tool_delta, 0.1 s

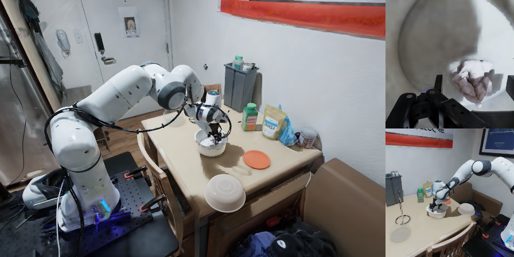R 127 804 1006, 4 100 6, -51 -3 86, 80. Camera 847, 0 58 82, 100 0 0

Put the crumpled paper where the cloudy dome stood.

R496501512499497496499
